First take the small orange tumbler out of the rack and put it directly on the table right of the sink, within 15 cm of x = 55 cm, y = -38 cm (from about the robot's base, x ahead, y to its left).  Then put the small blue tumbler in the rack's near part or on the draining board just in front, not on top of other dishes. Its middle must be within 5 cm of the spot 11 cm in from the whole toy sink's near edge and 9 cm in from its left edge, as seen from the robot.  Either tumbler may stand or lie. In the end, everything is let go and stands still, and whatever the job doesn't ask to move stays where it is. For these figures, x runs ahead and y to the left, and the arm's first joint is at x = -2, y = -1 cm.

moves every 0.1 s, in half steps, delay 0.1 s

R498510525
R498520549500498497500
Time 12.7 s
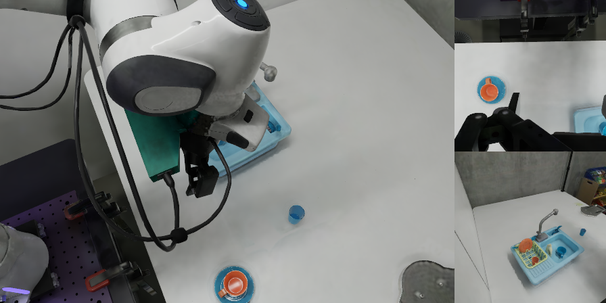C561 R479646324473596493461496592087e390540296

R497530576
R495536592502500496500
R494540597503500495500
R494540597503500495500
R494540595502500493500
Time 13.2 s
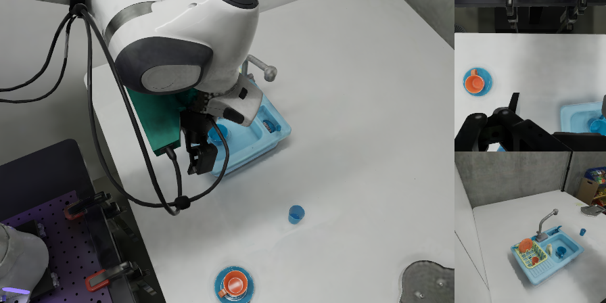C561 R479652339475597493458496591087e394540299

R495538592502502493500
R495538592502502493495
R496536593503502495495
R496536593505500493493
R499536596505500493500
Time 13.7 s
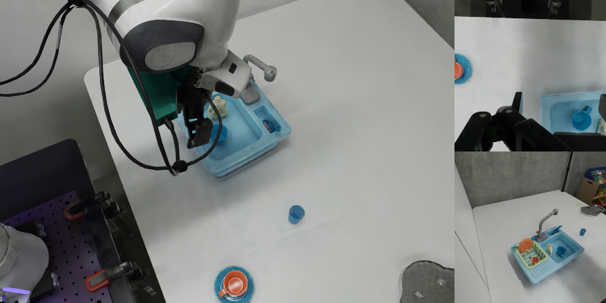C561 R477659356480598494456497590082e398541304

R500534598503500492500
R501534599503500492500
R501534599503500495495
R501534599503500495495
R503536598503500495494
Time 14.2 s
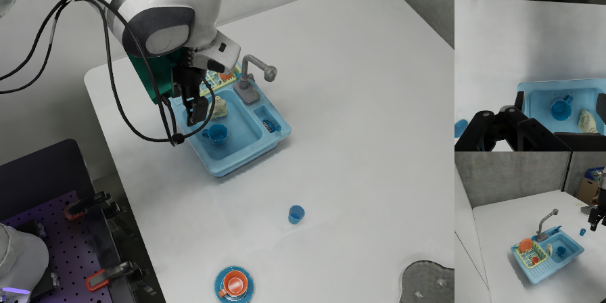C561 R476664371485599495454497589076e402543309

R504536600503500492500
R504536600503500492500
R504536600502500493500
R504536597501498492495
R509538596501498492495
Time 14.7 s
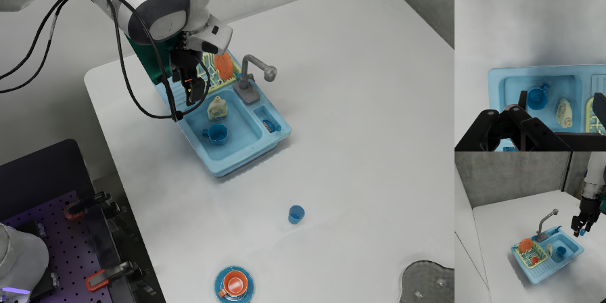C561 R475671389489599498452496588072e408546317

R509540596499498490494
R509540596501498492500
R509542596501498492500
R509542596501498492500
R509546596501498492500
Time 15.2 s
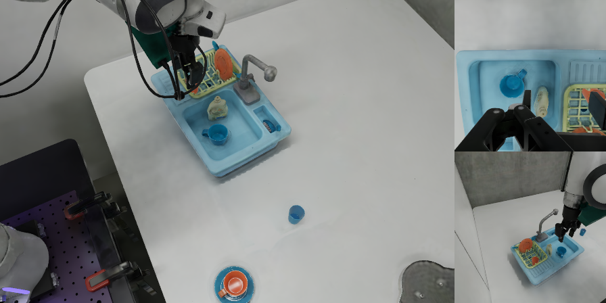C561 R474678405493600499450497586065e414551326

R509548596501500492500
R507550594501500492500
R507552594499500493500
R507556591499500493500
R510558592499500493500
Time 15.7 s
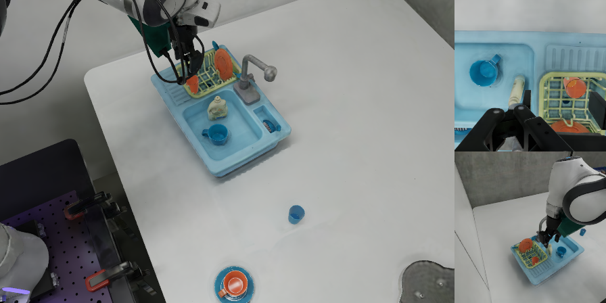C561 R473686421497600500448499585065e419559336

R512564587
R512566582
R515552561
R516552549
R517548541
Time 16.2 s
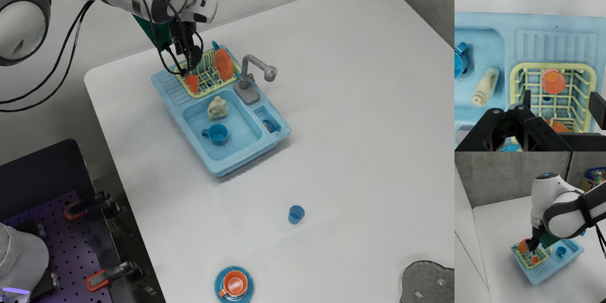C561 R471696434498600500447499585065e423569345

R516544537
R513538531
R512536524
R513532518
R513528512
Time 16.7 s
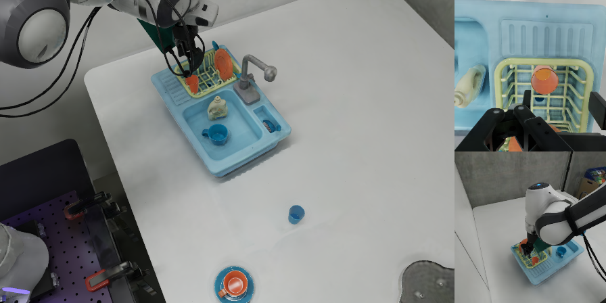C561 R472703439498600500448499585065e425575350

R513524509
R513522509
R511522509
R511522509
R509518508
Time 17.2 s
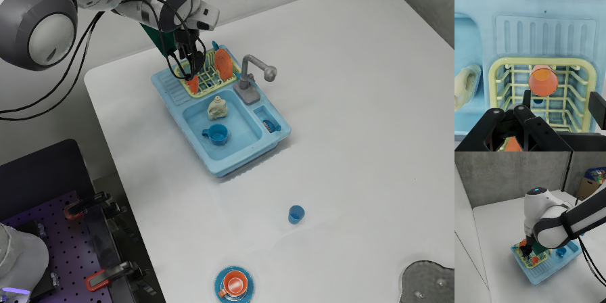C561 R472708441498600500448499585065e426578352

R511512506
R512506505
R511502504
R511502504
R510502502
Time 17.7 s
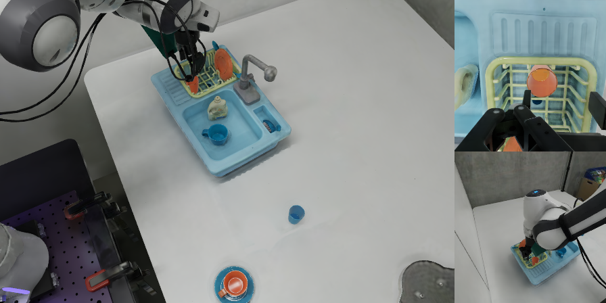C561 R472709441498600500448499585065e426579353

R507504502
R504504502
hold
hold
hold
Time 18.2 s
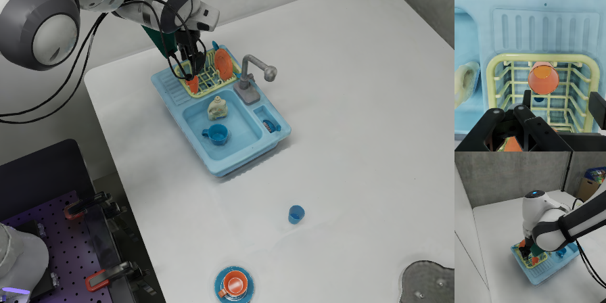C561 R473709441500600499448501586065e426580353

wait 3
R501514486
R505530472501498502500
R505528472
R502538475
R497538481
R495538485
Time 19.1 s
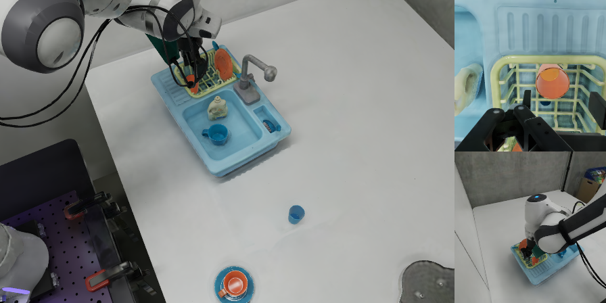C561 R475714439500600499449501586065e427582354

R495534488
R496524490
R498518491
R498514494
R499516496
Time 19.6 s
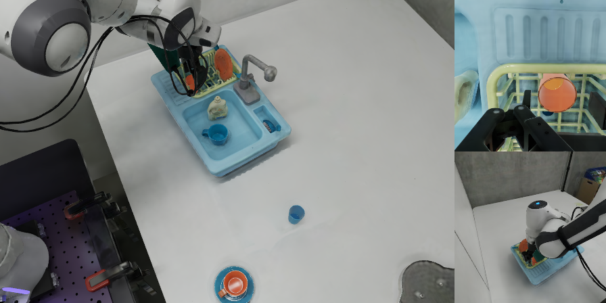C561 R474720438500600500449500586065e428585355

R499518496
R500520494
R502516496
R503510497
R502504499
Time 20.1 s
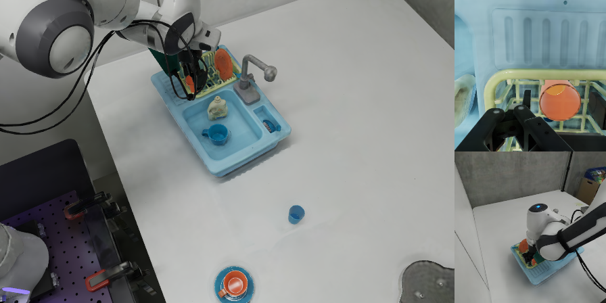C561 R474723438500600500449500586065e428586355

hold
hold
hold
R502500499500494500460
R502500499500494500460
R502500499500496500460
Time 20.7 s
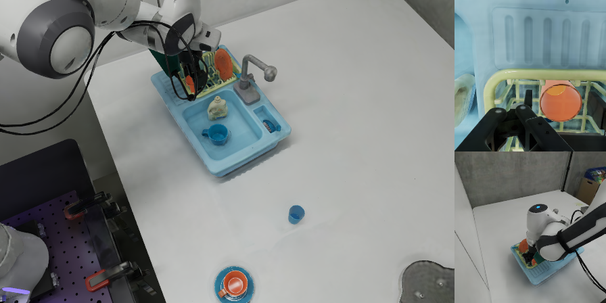C561 R474723438500600500448500585052e428586355

R500500500500498500460
R500500500500500500460
R499502498500500500460
R499502498500500500460
hold
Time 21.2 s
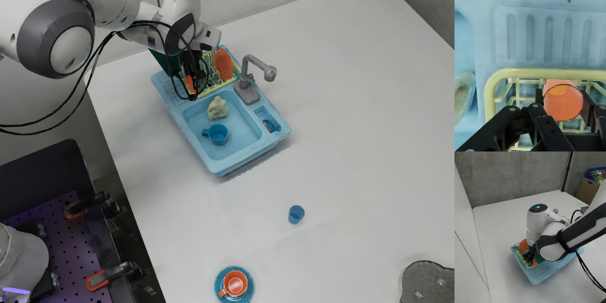C561 R474723438500600500447500585042e428586355

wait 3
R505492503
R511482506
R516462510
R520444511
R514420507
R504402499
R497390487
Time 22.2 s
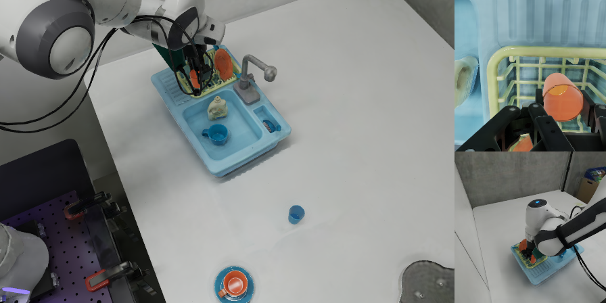C561 R479716441502600502447500585042e428584354

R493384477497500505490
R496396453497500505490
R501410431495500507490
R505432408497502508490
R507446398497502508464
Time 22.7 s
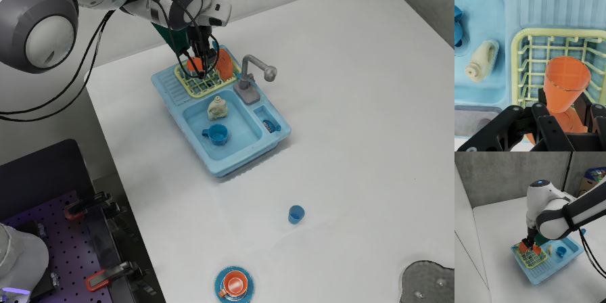C561 R483702438504600501446501584031e427576349

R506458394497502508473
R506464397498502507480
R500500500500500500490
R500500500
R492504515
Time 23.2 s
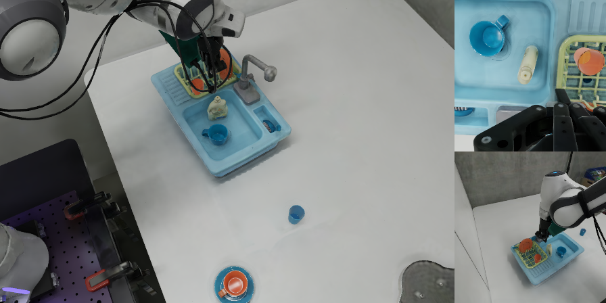C561 R490698424503600500447502585000e428570342

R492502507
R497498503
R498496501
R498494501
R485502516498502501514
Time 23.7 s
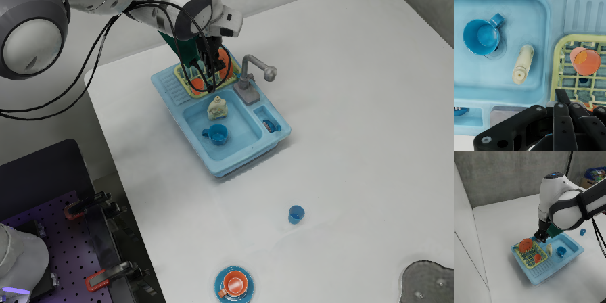C561 R489699425503600500446501584000e428571343

R468512530498502501507
R454522545498502504514
R446530554498504504506
R446538557500506506517
R451540553500508506509
